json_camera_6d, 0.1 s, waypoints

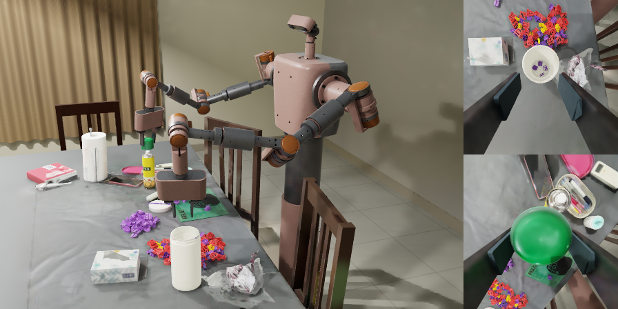R -391 -60 2167, -14 88 45, 67 -25 70, 58. L -151 180 1447, -3 77 64, 100 -2 6, 47. Camera 950, 0 -94 -34
{"right": {"position": [-0.391, -0.060, 2.167], "rotation": [-0.732, -0.397, 0.554, 0.667, -0.251, 0.702], "gripper": 0.058}, "left": {"position": [-0.151, 0.180, 1.447], "rotation": [-0.054, -0.643, 0.764, 0.998, -0.016, 0.058], "gripper": 0.047}}

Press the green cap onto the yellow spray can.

{"right": {"position": [-0.399, -0.070, 2.197], "rotation": [-0.730, -0.396, 0.558, 0.670, -0.249, 0.700], "gripper": 0.017}, "left": {"position": [-0.151, 0.181, 1.446], "rotation": [-0.053, -0.648, 0.760, 0.998, -0.016, 0.055], "gripper": 0.044}}
